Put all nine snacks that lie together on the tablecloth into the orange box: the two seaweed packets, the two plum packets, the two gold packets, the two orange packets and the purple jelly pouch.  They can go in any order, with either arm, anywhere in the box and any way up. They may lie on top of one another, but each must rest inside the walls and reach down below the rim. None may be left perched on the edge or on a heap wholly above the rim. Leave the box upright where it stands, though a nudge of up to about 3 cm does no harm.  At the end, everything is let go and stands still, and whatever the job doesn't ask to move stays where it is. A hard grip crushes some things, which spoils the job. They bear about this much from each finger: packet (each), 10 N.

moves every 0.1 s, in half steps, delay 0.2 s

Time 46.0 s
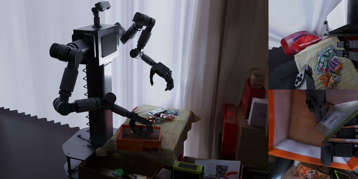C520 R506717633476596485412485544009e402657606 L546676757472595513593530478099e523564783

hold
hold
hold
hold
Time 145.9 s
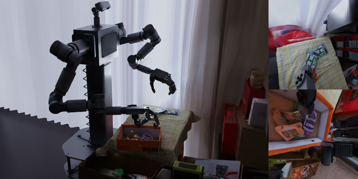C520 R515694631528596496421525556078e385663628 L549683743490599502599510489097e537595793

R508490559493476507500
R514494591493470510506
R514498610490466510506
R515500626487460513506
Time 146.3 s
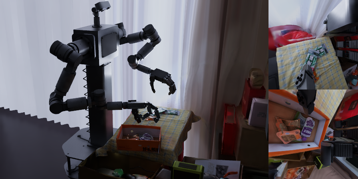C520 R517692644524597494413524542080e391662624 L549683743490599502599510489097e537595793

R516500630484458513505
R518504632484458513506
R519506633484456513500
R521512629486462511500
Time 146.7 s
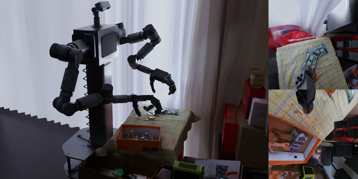C520 R520693671517598489402518511086e412658611 L549683743490599502599510489097e537595793

R521518626487470507500
R517520613491474506500e570496563
R514518599493476507500
R510512572497484506500
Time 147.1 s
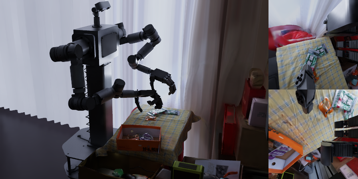C520 R524698699514597482402511484088e435653615 L549683743490599502599510489097e537595793

R505506551497490503500
R501504524
R500498508
hold
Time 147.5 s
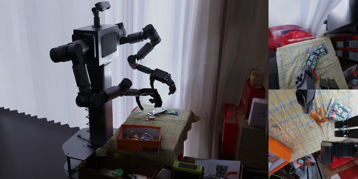C520 R525700707513597481403508477088e441653622 L549683743490599502599510489097e537595793

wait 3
R511514506501502501500
R523526511500506503500
R531546517497508503505
R535560521499508504505
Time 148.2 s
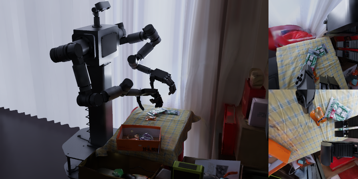C520 R529704708511597480402507480089e441654628 L549683743490599502599510489097e537595793

R520554514
R504542507e476518541
R499530501e477514528
R496520504
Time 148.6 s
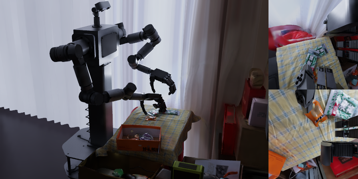C520 R532713710510597478402506482091e440656636 L549683743490599502599510489097e537595793

R500514503
R500516500
R499510501
hold
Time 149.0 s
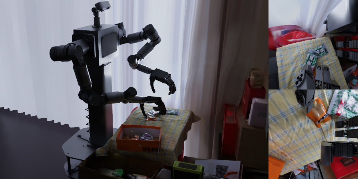C520 R532717711509598480402506483091e438658640 L549683743490599502599510489097e537595793

hold
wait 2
R500502500
R500504500
hold
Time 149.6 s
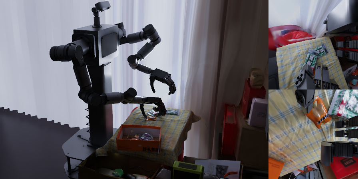C520 R532717711509598480402506483091e437658641 L549683743490599502599510489097e537595793

R500504500
hold
hold
hold
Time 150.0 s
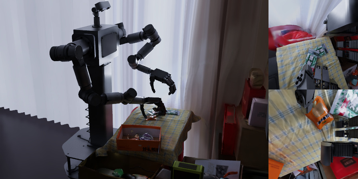C520 R532718711509598480402506483092e437658641 L549683743490599502599510489097e537595793

hold
R497502500499500501495
R496504499499500501495
R493506499499500501492
R493506499500500500493
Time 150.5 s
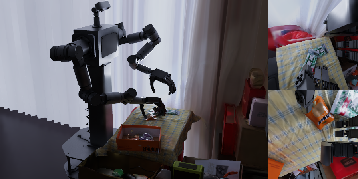C520 R532718711509597479402505483084e437658641 L549683743490599502599510489097e537595793

R493506499500500500492
R492504500500500500493
R490504499499500501492
R492506497499500501494
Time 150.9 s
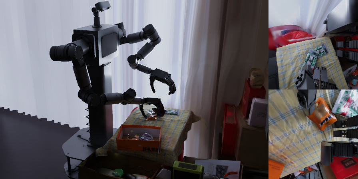C520 R530719711509597479402505483067e435659641 L549683743490599502599510489097e537595793

R493506499500500500492
R492506500501500499495
R490506499503500497492
R490506499503498494492
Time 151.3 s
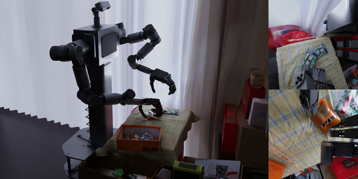C520 R529720710509597479402506483054e433660641 L549683743490599502599510489097e537595793

R492504497504498493492
R492506497504498493492
R493504499501498496495
R497502500501500499493
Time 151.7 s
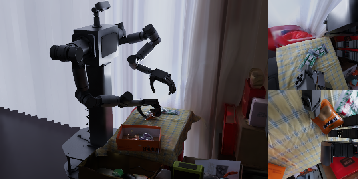C520 R527720710515597483402511482037e429662642 L549683743490599502599510489097e537595793

hold
hold
hold
hold
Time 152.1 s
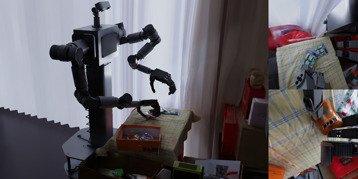C520 R527721710515597483402512482029e427662643 L549683743490599502599510489097e537595793

R496500499501498496495
R493498496504496490495
R490498496504498493492
R490498496503500497492
R494496497503498494494
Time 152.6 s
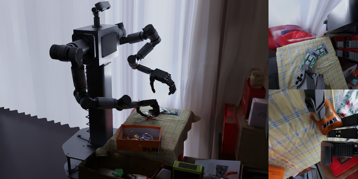C520 R526720709520597486403517481015e423663644 L549683743490599502599510489097e537595793

R496494499504496490495
R499496499503498494495
hold
hold
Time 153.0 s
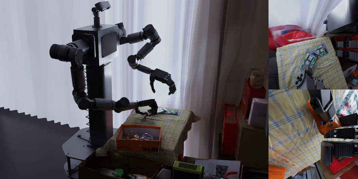C520 R525720708524596488404521479000e421664644 L549683743490599502599510489097e537595793

hold
R500500500500500500506
hold
R497486492500504500500
R493474482500506500500
R485454465500510503500
R479436450499514504500
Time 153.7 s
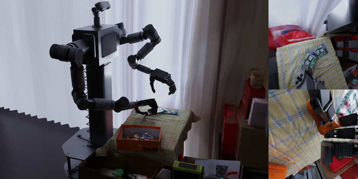C520 R524717707524596487404521482000e419664640 L549683743490599502599510489097e537595793

R473418433499518507500
R469406424497520508500
R464420409497524508500
R459434399500526508500
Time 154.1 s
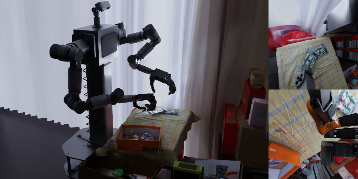C520 R519700694518597484402517494000e414664627 L549683743490599502599510489097e537595793

R455466387499528510500
R452488378497530511500
R450502375497530511500
R450506375499528510500
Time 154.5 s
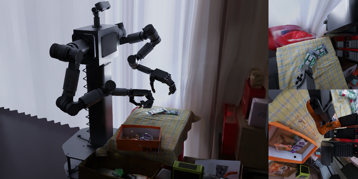C520 R509690667506598480402509517000e404661614 L549683743490599502599510489097e537595793

R454508382499526510500
R458506392497526508500
R466510418499522507500
R473514436499518507500e479484479
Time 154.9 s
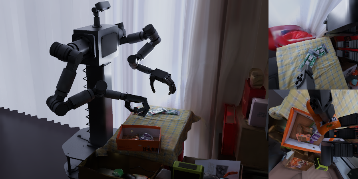C520 R501691646496598478406504534000e394658609 L549683743490599502599510489097e537595793

R483530458499510507500e493486476
R490544470499504507500
R496558487501502507500
R499568496
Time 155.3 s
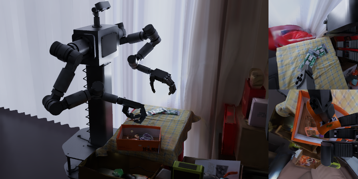C520 R497697636490597479409500542000e389656606 L549683743490599502599510489097e537595793

R499558501
R500544500e499506513
R501522501e504502501
R501504499
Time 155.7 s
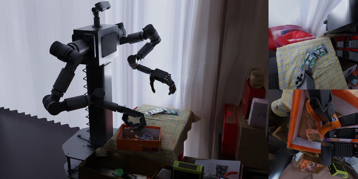C520 R497710635487597479410497543000e388657608 L549683743490599502599510489097e537595793

hold
hold
hold
hold
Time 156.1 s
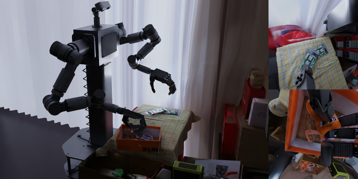C520 R497710635487597479410498543000e388657608 L549683743490599502599510489097e537595793

R500500500500500503520
R500500500500500503520
R500500500500500500518
hold
hold
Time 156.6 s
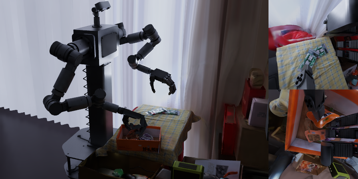C520 R497710635487597479410497543019e389657607 L549683743490599502599510489097e537595793

hold
hold
hold
hold
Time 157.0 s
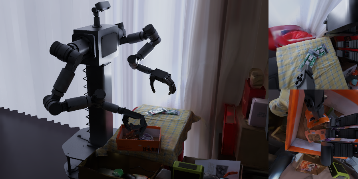C520 R497710635487597479410497543019e389657607 L549683743490599502599510489097e537595793

hold
R500500500500500500516
R500502500501500499516
R500500500501500499523
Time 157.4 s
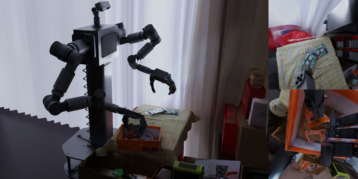C520 R497710635487597479410497543027e389657607 L549683743490599502599510489097e537595793

R500496500500500500517
R500482500500500500508
R500468500
R500446500
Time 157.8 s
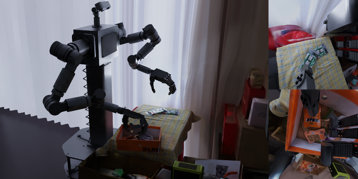C520 R497709635487597480410497543048e389656606 L549683743490599502599510489097e537595793

R500430500
R501440499
R501458499
R500480500
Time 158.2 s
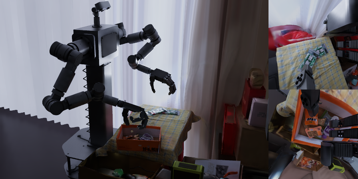C520 R497696635487597480410497543049e391654602 L549683743490599502599510489097e537595793

R500494500e507496490
Re506496492
hold
hold
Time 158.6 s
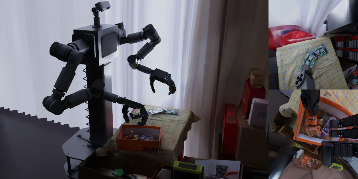C520 R497694635487597480410497543049e393653600 L549683743490599502599510489098e536595793

hold
L500504500e499500499
L500514500500506497500e493504490
L500528500500514494500e486508480
L499538501501520493500e479514470
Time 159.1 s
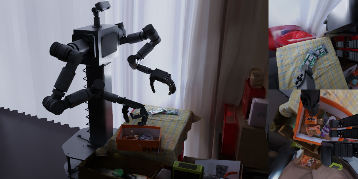C520 R497694635487597480410497543049e393653600 L549684744491600502599509488098e535595792

L494542500500526492500e472516463
L489542497500532492500e465520459
L482540493503536494500e459518456
L475536489504540496500e455516455
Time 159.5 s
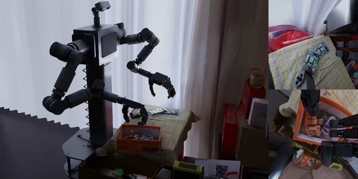C520 R497694635487597480410497543049e393653600 L548693743497600503594504467098e529598784

L469530489506540497500e455516457
L465524490506538500500e455514463
L469518491506534500500e461512469
L473514493506526500500e469510477
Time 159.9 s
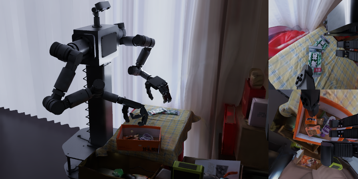C520 R497694635487597480410497543049e393653600 L542699741499600506582504443098e521601776

L482508496503516500500e480506486
L493504499501506499500e492502494
hold
hold
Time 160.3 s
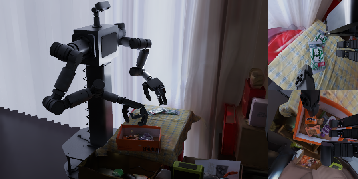C520 R497694635487597480410497543049e393653600 L539701741500600509576506435098e517602773

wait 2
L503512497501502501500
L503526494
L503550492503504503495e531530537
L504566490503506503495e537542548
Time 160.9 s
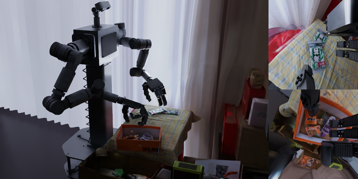C520 R497694635487597480410497543049e393653600 L539705739500600509575507434095e518606776

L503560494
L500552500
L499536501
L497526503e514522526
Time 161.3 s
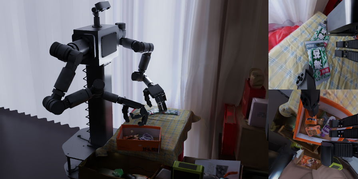C520 R497694635487597480410497543049e393653600 L539715738499600510573508432092e522612781

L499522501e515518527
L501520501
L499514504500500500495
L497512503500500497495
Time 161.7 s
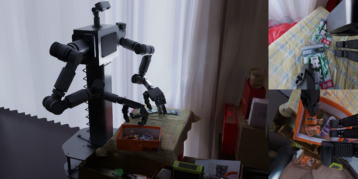C520 R497694635487597480410497543049e393653600 L539719737498600509573508432092e523616785

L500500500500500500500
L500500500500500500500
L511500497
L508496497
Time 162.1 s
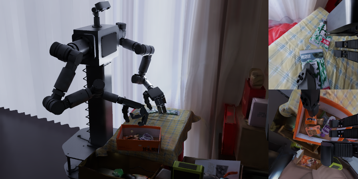C520 R497694635487597480410497543049e393653600 L539719738499600508573507432086e523617785

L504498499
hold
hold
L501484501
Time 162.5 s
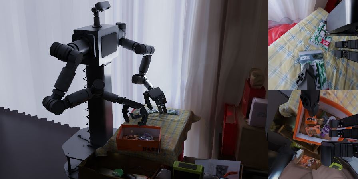C520 R497694635487597480410497543049e393653600 L540718737499600509573507432087e523615784

L500468503
L490456504
L479450507500502500500
L459460515499506499505e513474501
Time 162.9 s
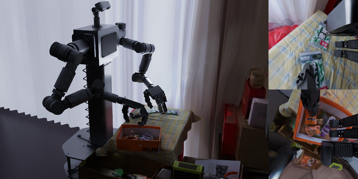C520 R497694635487597480410497543049e393653600 L539712738499600510573507432087e524611783

L443472525499508499505e513492510
L448482521
L462488515500504500500
L482494507
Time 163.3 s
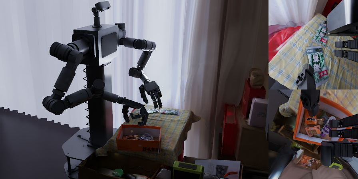C520 R497694635487597480410497543049e393653600 L529707743500600509570507429090e525608782

L496498501e507502510
Le508502511
hold
hold
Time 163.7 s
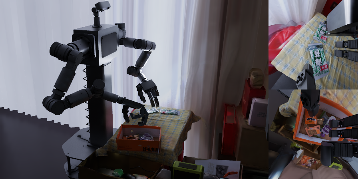C520 R497694635487597480410497543049e393653600 L527706743501600509569506428090e525608782

hold
L497514497499496499500
L497530494499494499500
L496544496
L499552499
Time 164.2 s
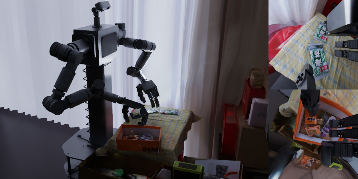C520 R497694635487597480410497543049e393653600 L527709742501600508571505430090e525612784

L499542501e501538524
L497530503e504526521
L500522500
L499522501
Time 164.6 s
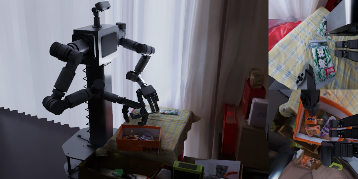C520 R497694635487597480410497543049e393653600 L527717742501600508571505430090e524618786

L499512501
hold
hold
hold
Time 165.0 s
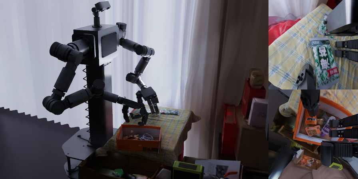C520 R497694635487597480410497543049e393653600 L526719742501600509571505430090e524621788

L500502500501498501500
L501504499
L501504499
L500506500503500503500
hold
